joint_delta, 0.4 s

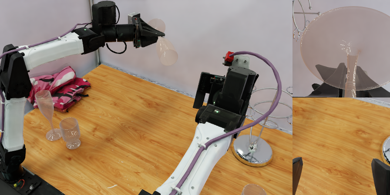R joints 1 70 74 -23 -23 -1, 378 -233 334, 86 41 -30, 39 -91 -12, 80. L joints -19 108 108 -1 30 -89, 485 18 421, 65 -76 -2, 2 -1 100, 10. Camera -237 -397 820, 66 43 -62, 55 -84 0

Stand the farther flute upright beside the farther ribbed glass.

R644368359818528557499 L500500500500500500490
